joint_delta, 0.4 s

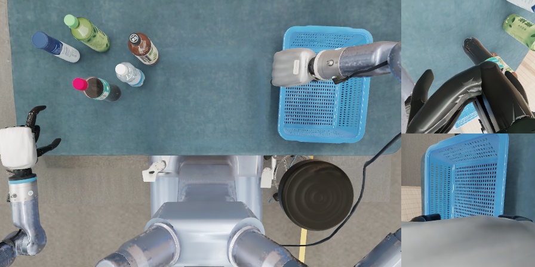R joints 63 -66 48 -52 -49 -72 -84, 422 -240 195, -19 -57 -80, -3 82 -58, 79, tips -14 85 127, -24 150 133, -27 83 83, -42 84 70, -57 82 62. L joints 1 -64 1 -93 88 91 4, 281 444 191, 45 -42 -79, 88 5 47, 95, tips 21 74 135, 32 156 133, 32 80 80, 44 82 66, 61 82 59. Camera 312 8 845, -7 2 -100, 3 -100 -2

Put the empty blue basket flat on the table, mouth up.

done
